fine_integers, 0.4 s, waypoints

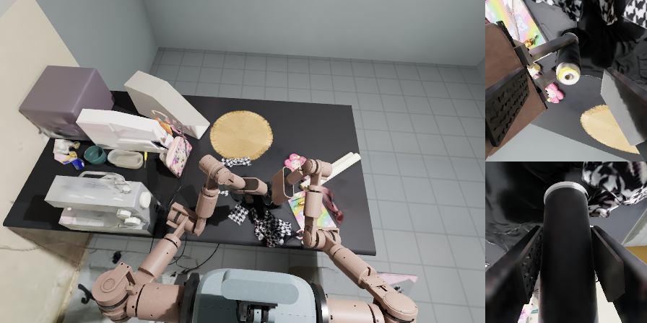R 475 -51 134, -8 44 -90, -100 -2 8, 37. L 453 -5 248, 23 -41 -88, 13 91 -39, 63. Camera 6 37 1299, 49 3 -87, 8 -100 1
47490,-5083,13393,-20005,19996,5479,3656,45267,-507,24835,1101,28220,-5943,6296

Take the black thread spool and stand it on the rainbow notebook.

47460,-5263,13250,-19963,20050,5526,2461,45455,88,25735,1158,28140,-5804,6364
